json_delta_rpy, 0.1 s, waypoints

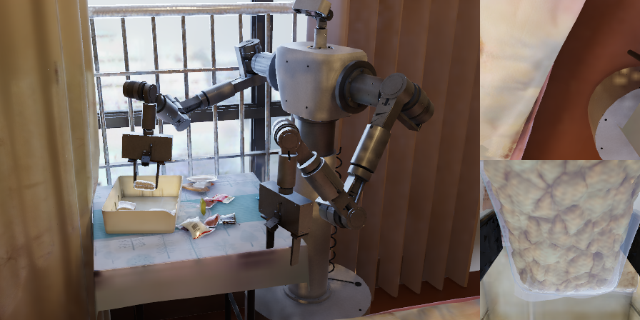R 596 -188 147, 13 4 -99, 84 -53 9, 66. L 487 422 136, 2 -2 -100, 1 -100 2, 94. Camera 1296 1410 860, -53 -78 -34, -83 56 0

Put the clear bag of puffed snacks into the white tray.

{"right": {"position": {"x": 58.1, "y": -27.0, "z": -33.0}, "rotation": {"roll": 0.9, "pitch": -1.2, "yaw": -0.8}, "grip": 0.67}, "left": {"position": {"x": 0.0, "y": -0.2, "z": 0.1}, "rotation": {"roll": 0.0, "pitch": 0.0, "yaw": -0.1}}}
